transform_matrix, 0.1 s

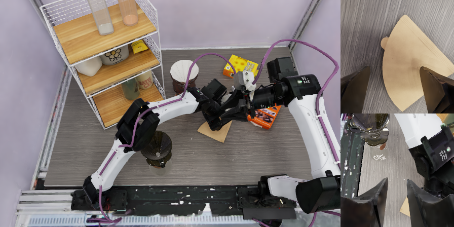R 201 -133 301, 2 94 -34, 100 -1 5, 30. L 318 -152 27, 15 -53 -83, -95 -30 3, 72. Camera -179 6 958, 50 3 -87, -1 -100 -4
right matrix: -0.041 0.999 0.023 0.201 0.345 -0.007 0.939 -0.133 0.938 0.046 -0.344 0.301; gripper: 0.030
left matrix: 0.265 -0.953 0.147 0.318 -0.789 -0.302 -0.535 -0.152 0.554 0.026 -0.832 0.027; gripper: 0.072

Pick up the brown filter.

left matrix: 0.265 -0.953 0.143 0.316 -0.793 -0.300 -0.530 -0.151 0.548 0.027 -0.836 0.014
